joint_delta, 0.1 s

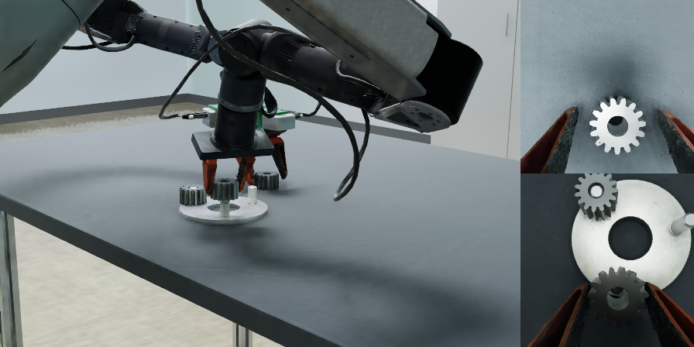R joints 7 156 -44 -50 -84 39, 259 0 58, 14 39 -91, 93 -36 -1, 42. L joints -18 148 -88 7 56 34, 447 116 21, -1 -43 -90, -100 1 1, 65. Camera -485 -890 353, 66 72 -23, 74 -67 0

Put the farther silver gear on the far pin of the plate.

R496499499498502497458 L502502499505501499501
